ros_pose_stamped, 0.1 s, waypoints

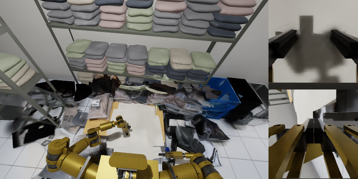R 195 -309 50, 2 92 -39, -16 -39 -91, 1. L 430 47 10, 3 -26 -97, -99 -11 0, 70. Camera -92 -16 1418, 65 3 -76, 7 -100 3
right_pose: {position: {x: 0.1949, y: -0.3088, z: 0.0498}, orientation: {x: -0.832, y: 0.075, z: 0.035, w: 0.549}}
right_gripper: {position: 0.0011}
left_pose: {position: {x: 0.4303, y: 0.0474, z: 0.0096}, orientation: {x: 0.739, y: -0.662, z: 0.098, w: 0.085}}
left_gripper: {position: 0.0701}

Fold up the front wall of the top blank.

right_pose: {position: {x: 0.2166, y: -0.3099, z: 0.0753}, orientation: {x: -0.795, y: 0.256, z: 0.152, w: 0.528}}
right_gripper: {position: 0.0000}
left_pose: {position: {x: 0.4300, y: 0.0467, z: 0.0097}, orientation: {x: 0.741, y: -0.659, z: 0.099, w: 0.084}}
left_gripper: {position: 0.0678}
